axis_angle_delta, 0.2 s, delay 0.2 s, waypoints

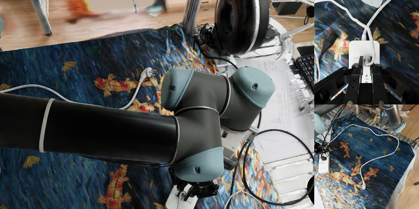R 640 -186 54, -26 -30 -92, -75 66 0, 15. Camera 484 -273 809, 18 42 -89, 97 -24 8

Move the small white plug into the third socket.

position: 0.6 0.4 2.0; rotation: -0.12 -0.98 0.17 0.2; gripper: 0.0
